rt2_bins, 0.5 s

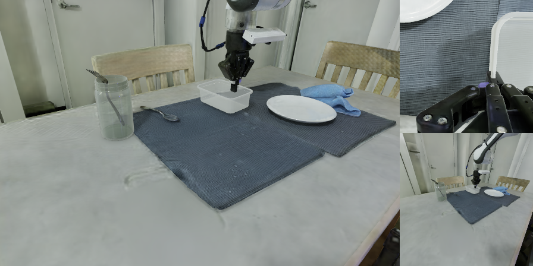R 706 -78 61, -2 0 -100, 2 100 0, 3. Camera 180 517 321, 66 -58 -47, -64 -76 4

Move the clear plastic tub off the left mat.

0 127 128 114 128 128 128 255
